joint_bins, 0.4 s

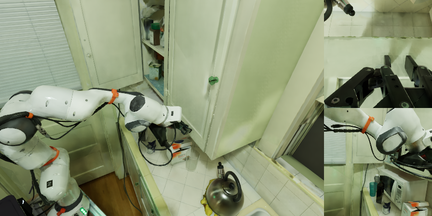R joints -30 -15 -4 -133 22 165 -28, 520 -360 400, 66 -32 -68, 44 90 1, 29. Camera -77 -654 1006, 64 49 -59, 61 -79 1

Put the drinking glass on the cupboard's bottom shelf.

129 128 127 128 127 128 128 87
